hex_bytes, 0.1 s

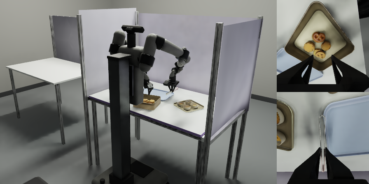R 290 748 2077, 0 100 0, -75 0 66, 15. L 59 729 1941, 0 100 0, -94 0 -35, 53. Base. Camera 819, 0 34 94, 100 0 0

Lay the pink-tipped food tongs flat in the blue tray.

81F8918108067FE8DFE6680080080080080080066C800800800
